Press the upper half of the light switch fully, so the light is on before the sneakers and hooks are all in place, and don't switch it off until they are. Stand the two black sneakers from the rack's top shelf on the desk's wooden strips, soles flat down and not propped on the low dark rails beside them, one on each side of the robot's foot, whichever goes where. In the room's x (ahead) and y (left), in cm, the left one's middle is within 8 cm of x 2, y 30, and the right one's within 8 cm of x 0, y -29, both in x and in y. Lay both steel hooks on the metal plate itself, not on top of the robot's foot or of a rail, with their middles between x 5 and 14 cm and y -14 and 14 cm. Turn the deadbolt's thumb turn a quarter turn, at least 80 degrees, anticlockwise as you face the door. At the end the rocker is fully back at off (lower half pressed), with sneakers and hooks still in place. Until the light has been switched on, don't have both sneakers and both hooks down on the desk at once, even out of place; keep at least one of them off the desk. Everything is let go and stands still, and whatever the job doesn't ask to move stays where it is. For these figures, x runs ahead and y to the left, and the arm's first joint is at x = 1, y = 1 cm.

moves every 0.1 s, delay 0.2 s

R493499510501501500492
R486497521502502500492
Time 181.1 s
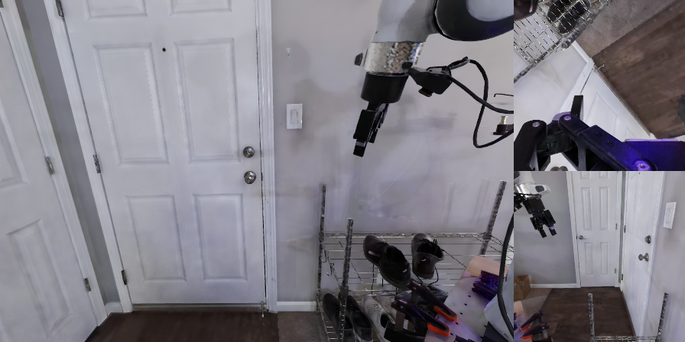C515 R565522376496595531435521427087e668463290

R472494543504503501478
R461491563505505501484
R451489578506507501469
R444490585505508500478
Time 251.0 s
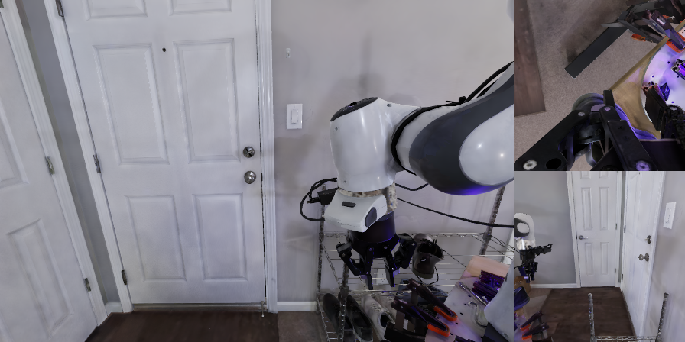C515 R560583337522598500597478490035e638445321

R566501560498554501500
R569503558499553501500
R569504558499553501500
R568506560500553501500
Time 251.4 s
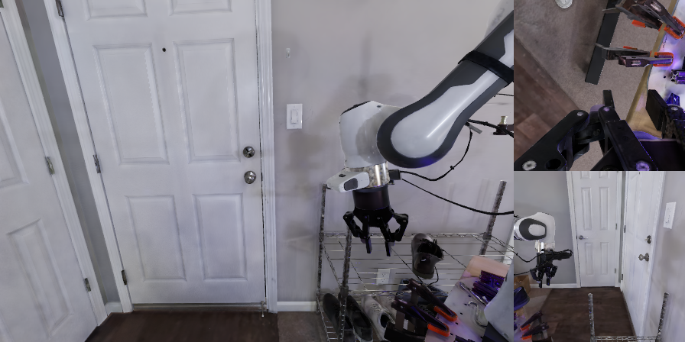C515 R576583363516598487573479435036e643445319

R567508560500553501500
R565511559500553501500
R565517556500552500500
R565522554499552499500
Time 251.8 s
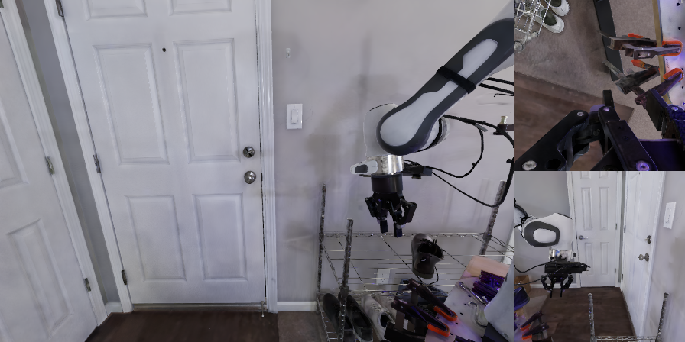C515 R596584384506598480528480406036e643445319

R566527551498552499500
R568532548497552499500
R570538543497553500500
R570543539497554500500
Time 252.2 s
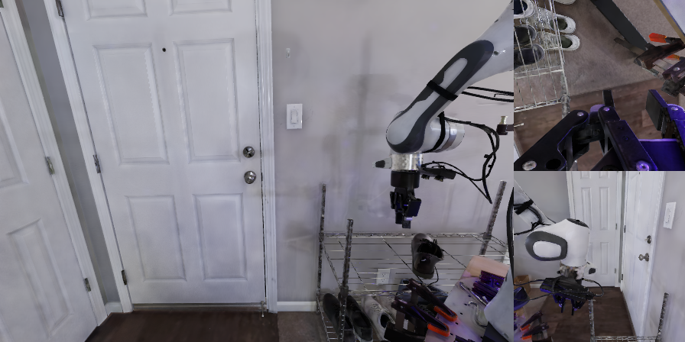C515 R617588401494598482476481405036e639445327

R570547535497554500500
R569550533497553500500
R565550533497553499500
R561550535497552499500
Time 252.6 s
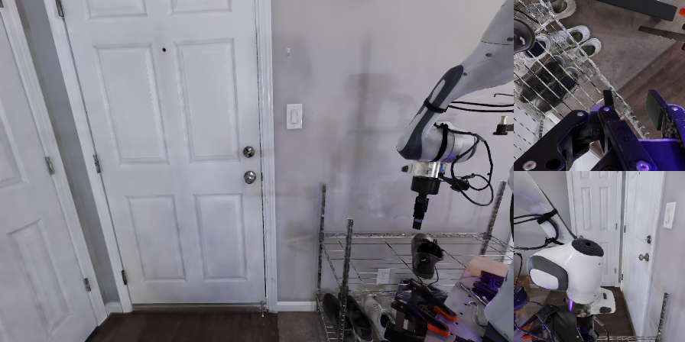C515 R639599413484598488429480432036e638446346

R553548537497552499500
R547546539498552499500
R540544541498553499500
R534543543498553499500
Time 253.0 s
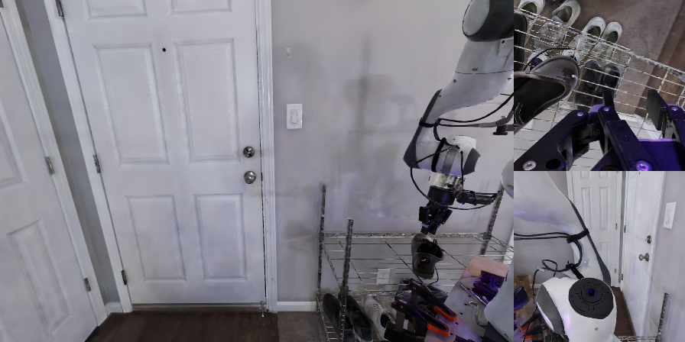C515 R656610421480598496406480472036e637452365

R528540542498551499500
R525538541499548499500
R519537535499541499500
R515536529500534500500
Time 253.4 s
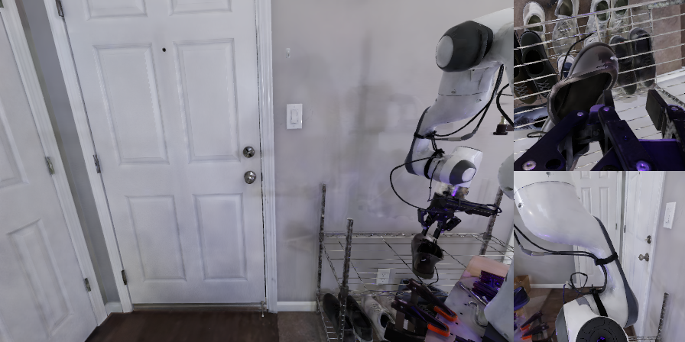C515 R670622434483598506407482531036e638463382

R507535520500523500500
R501533513500513500500
R498523507500507501500
R497514504500504501500
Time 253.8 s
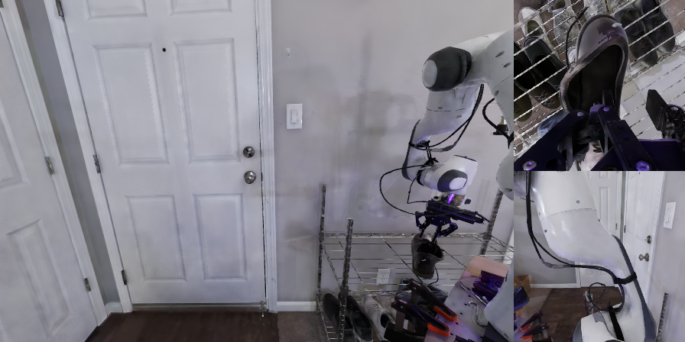C515 R675631442486599510420483558036e639472391

R497507502501503501500
R496502502
R495501500
R495501500
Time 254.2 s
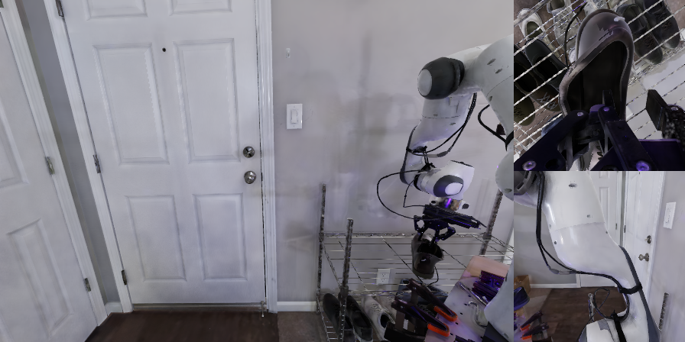C515 R675635444487599510422484561036e639476395

R496501499
R497501498
R499500498
R500500498
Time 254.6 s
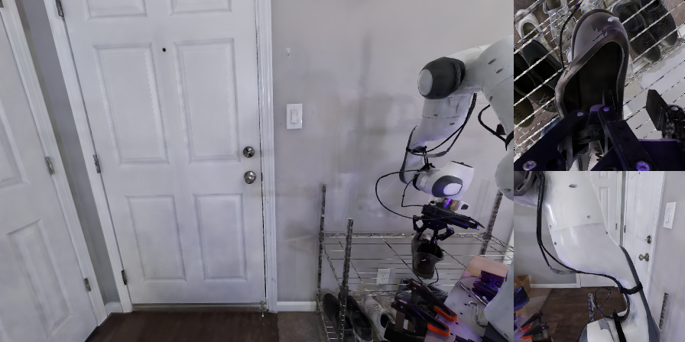C515 R674635444486598511424482562036e640476395

R500500497
R500500497
R500500498
hold
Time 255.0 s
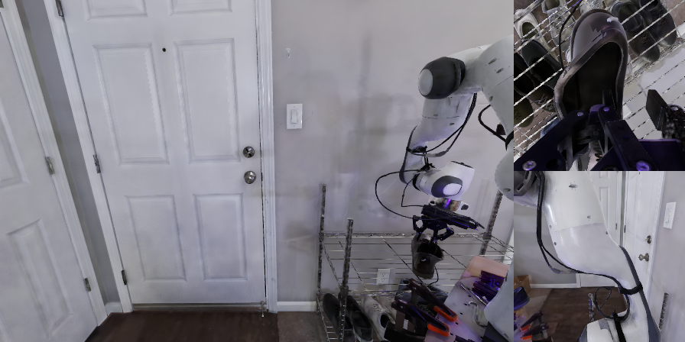C515 R674636444486598511424482562036e640476395

hold
hold
R499510501
R497521503500502500500
R496535505
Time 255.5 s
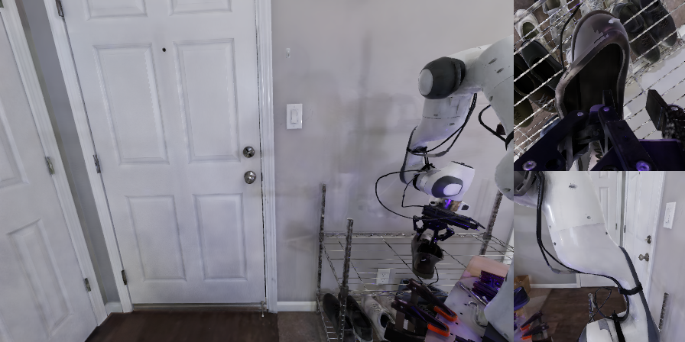C515 R674636444486598511423482562036e640477395

R497546509
R498549511
R500549512
R501541512
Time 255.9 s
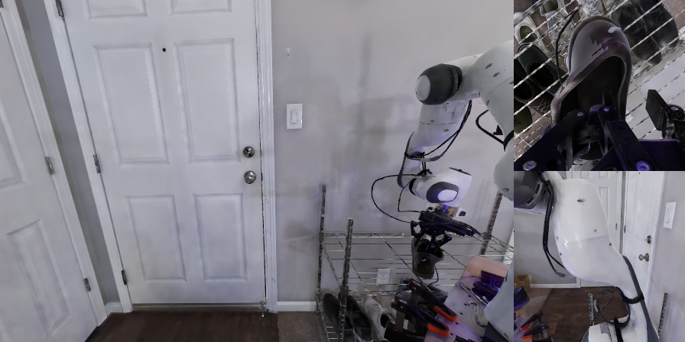C515 R672643443486598511424482563036e641481398

R502533512
R503524511
R503517511
R502513510
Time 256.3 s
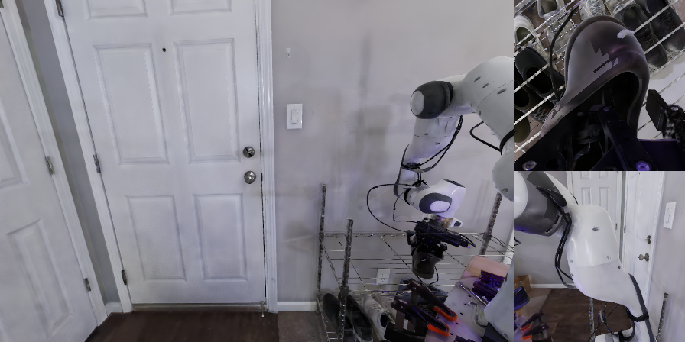C515 R671654444486598510424483563036e643490403

R502512509
R502509508500500499463
R502507506500500499463
R502507507500500500466
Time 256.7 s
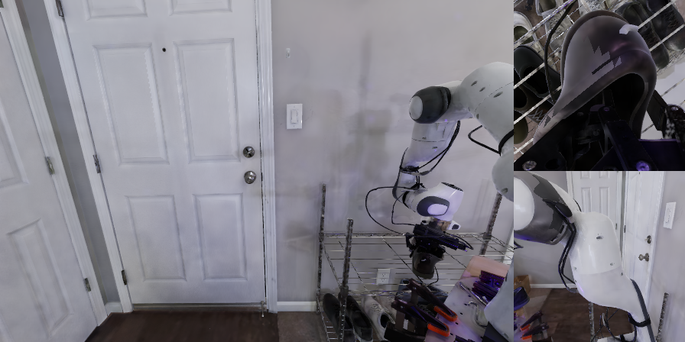C515 R671657445486598511424483563035e643493405

R500507507500500501475
R503507504500501500485
R506507501500501500493
R506507501500501500493
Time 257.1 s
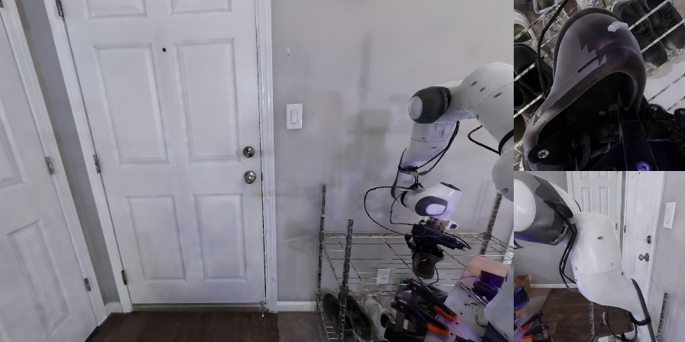C515 R670657446486598511424482563007e643494405

R506507501500501500493
R506507501
R506507501
R506507501
R506507501
R506499501
R506491501
R505477501
R504464501
R499446500
R491431499
R484428497
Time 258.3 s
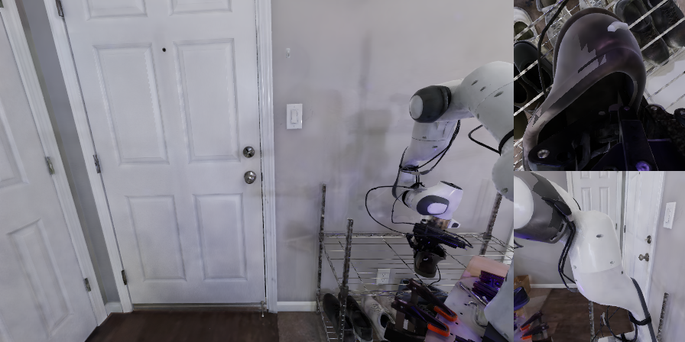C515 R672655446488599511424483563007e642492404

R480430494
R481443492499501503493
R483455490499501503493
R487468491498501503493
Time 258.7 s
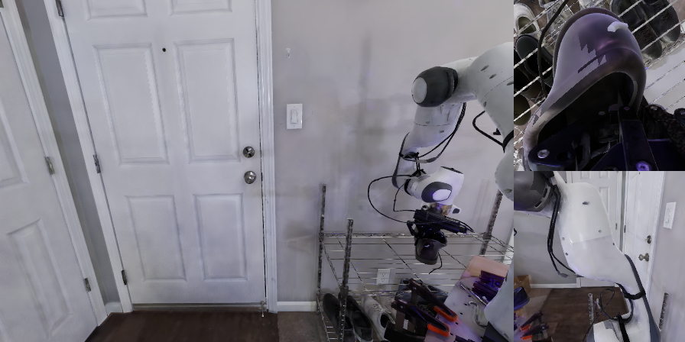C515 R671640448489599512423484562007e639481398

R490478492498501503493
R493484495499501503493
R494486497499501503493
R494487499
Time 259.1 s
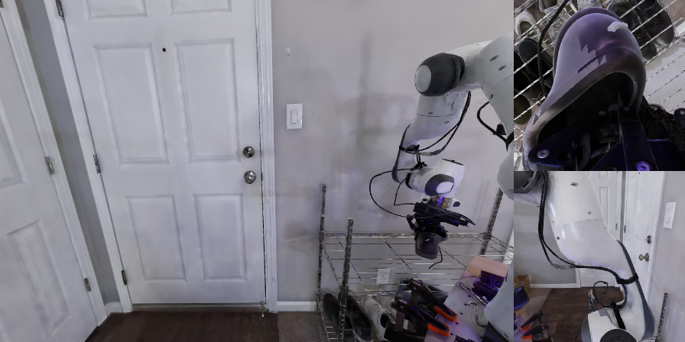C515 R669633446489599512424484562007e636474393

R494486500
R495487500
R495490500
R497494499
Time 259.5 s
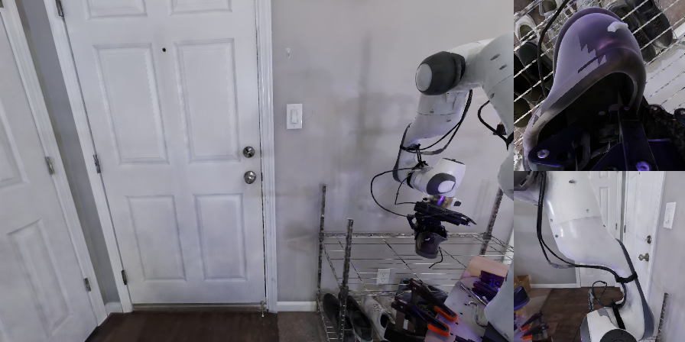C515 R669632446487599511424483563007e636473393

R499498499
hold
R501502500
R501503501
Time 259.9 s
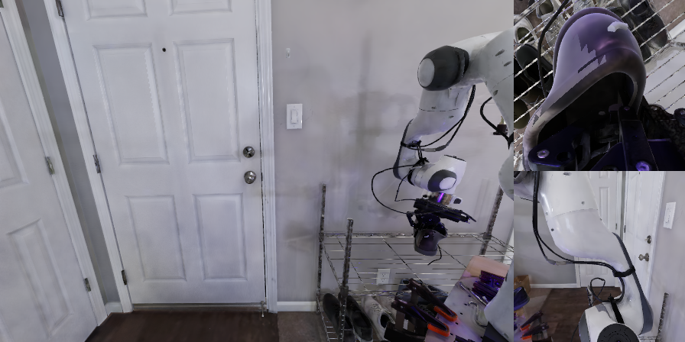C515 R667629445486598511425482563007e636471391

R501502501
R501502502
R501502502
R501502502
R501502502
R501502502
R501492497500496499493
R502483492500491499493
R502461481500482500493
R499440471501474501493
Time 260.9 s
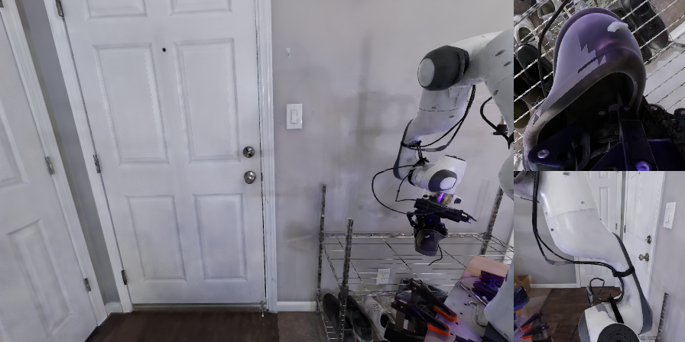C515 R668629445486599510423483562007e636470390

R500426457502467502493
R499419446503463503493
R502429431503462504493
R504440421503462505493
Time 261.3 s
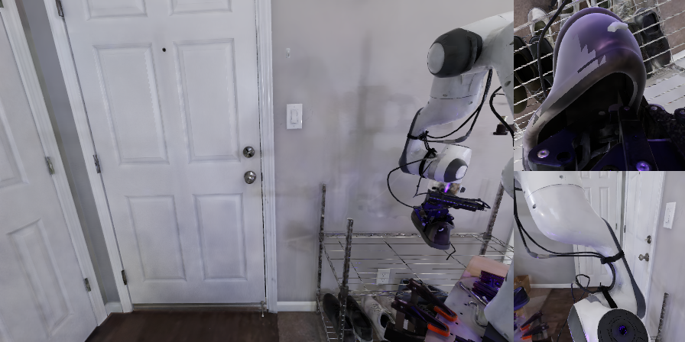C515 R671617439487599504410487541007e636462380

R507457415503464505493
R510469415504466505493
R513478417505468505493
R516483420506469505493
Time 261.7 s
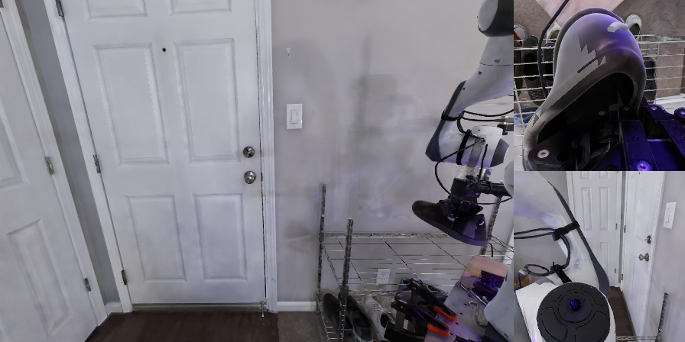C515 R677602416486599496401486507007e642450357

R518485422506470504493
R519486425506471504493
R519487429506472504493
R519488433507473504493
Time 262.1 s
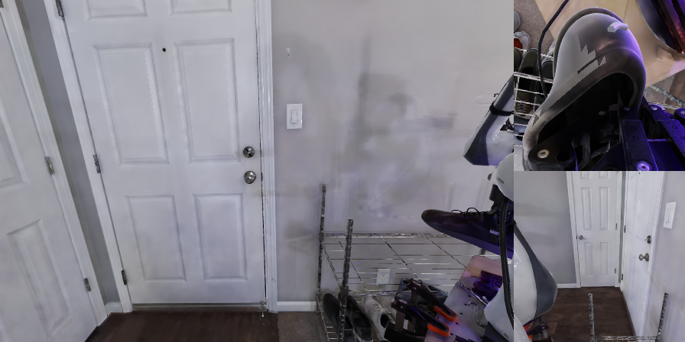C515 R683600392486598490403484480007e648446340

R516497447507477503493
R513505460507481502493
R507511479506487502493
R506515494505492500493
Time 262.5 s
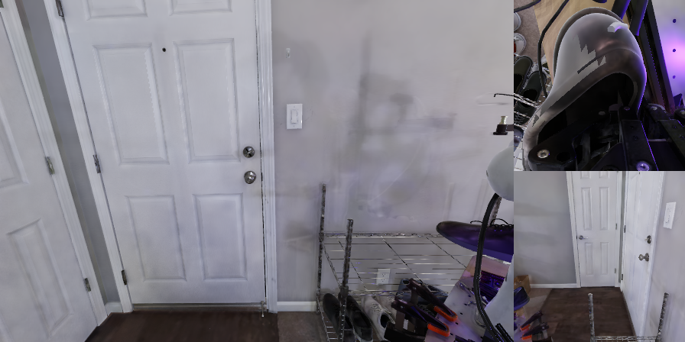C515 R690600367485598487413481454007e648446323

R506512501504495499493
R507508504503497499493
R507504505502498499493
R508502506503498499493
